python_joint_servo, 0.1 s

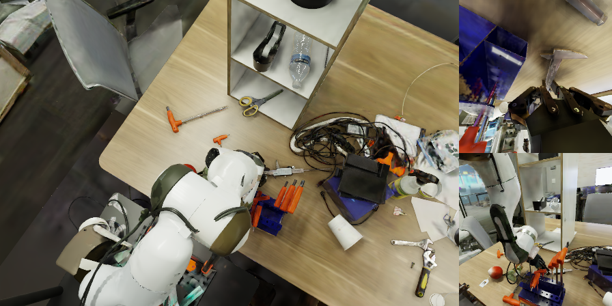R joints -6 45 1 -118 -107 153 150, 562 -93 15, 34 -46 -82, 80 60 0, 16. Camera 251 -115 1345, 22 13 -97, 54 -84 1
arm.servo_j([-0.107, 0.790, 0.012, -2.054, -1.874, 2.662, 2.626])
arm.gripper.move(0.016)

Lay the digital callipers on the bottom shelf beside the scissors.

arm.servo_j([-0.107, 0.781, 0.013, -2.059, -1.857, 2.662, 2.614])
arm.gripper.move(0.000)
